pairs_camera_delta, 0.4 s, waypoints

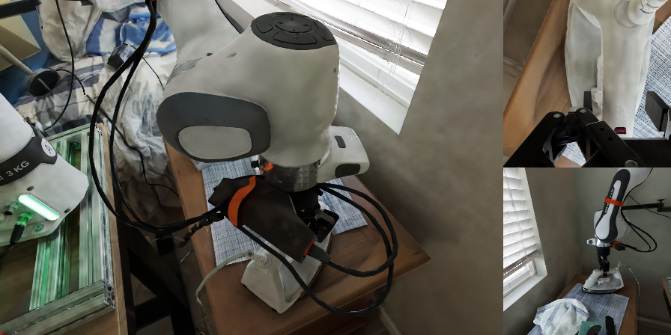R 71 108 487, 10 65 75, -78 -42 47, 56. Camera 551, -12 -67 -74

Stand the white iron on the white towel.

position x=+3 y=-1 z=+0 rotation rx=-0.8 ry=+0.8 rz=+0.2 grip=-56
